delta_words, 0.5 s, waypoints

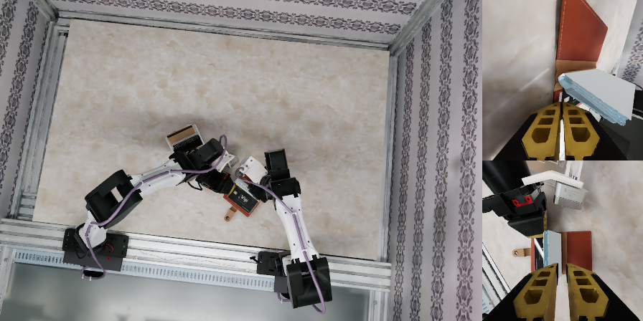R 41 1363 177, -37 91 18, 62 10 78, 10. L -40 1435 165, 62 71 -34, 62 -70 -35, 0. Camera 1451, 0 98 18, 100 0 0

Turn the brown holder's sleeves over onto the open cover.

R right 5 away 5 tipaway 4 tipright 2 open 20 L left 5 down 5 near 2 tipnear 1 tipleft 2
